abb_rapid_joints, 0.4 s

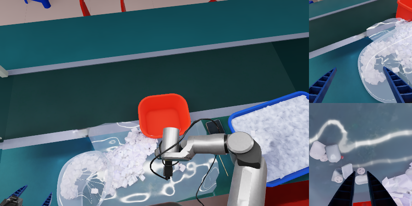R joints -76 -48 90 -100 109 -64 -4, 341 -132 25, 1 0 -100, 19 98 0, 24. L joints 31 25 56 -124 -88 -77 -35, 251 418 207, 76 -31 -57, -40 -92 -4, 102. Camera 142 -36 1115, 42 -7 -90, -16 -99 0
T_ROB_R: MoveAbsJ [-75.9,-47.9,90.0,-100.0,109.4,-63.8,-3.9], vmax, fine, tool0;
T_ROB_R: g_MoveTo 24.0;
T_ROB_L: MoveAbsJ [30.8,24.7,55.9,-124.0,-87.8,-76.8,-34.6], vmax, fine, tool0;
T_ROB_L: g_MoveTo 102.1;

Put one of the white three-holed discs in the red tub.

T_ROB_R: MoveAbsJ [-74.8,-46.8,90.6,-98.2,110.0,-62.8,-4.4], vmax, fine, tool0;
T_ROB_R: g_MoveTo 20.5;
T_ROB_L: g_MoveTo 102.2;
